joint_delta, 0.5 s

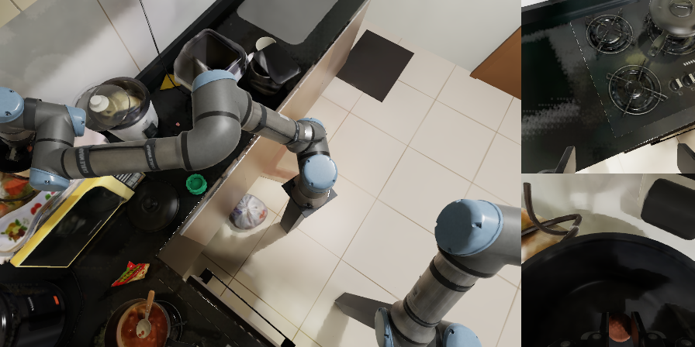R joints -118 -135 -46 -58 83 10, 732 -879 290, 40 -34 -85, -64 -77 1, 22. L joints -45 -53 -111 -87 69 41, 374 354 403, 46 -4 -89, -1 -100 5, 88. Camera 335 -164 1072, -19 -27 -94, -82 57 0

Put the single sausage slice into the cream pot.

R500500501499500500515
